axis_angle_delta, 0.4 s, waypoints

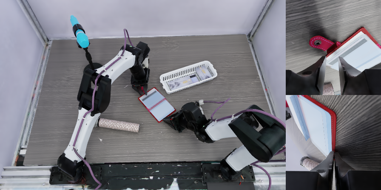R 238 -76 12, 58 45 -67, -54 -41 -74, 0. L 379 28 23, -4 -24 -97, -11 -96 24, 24. Camera -166 14 960, 49 2 -87, -1 -100 -2

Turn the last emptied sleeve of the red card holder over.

right position: 0.2 0.0 0.1; rotation: -0.18 -0.86 -0.48 0.5
left position: -0.3 -0.1 -0.4; rotation: 0.42 0.86 -0.29 0.6; gripper: 2.4
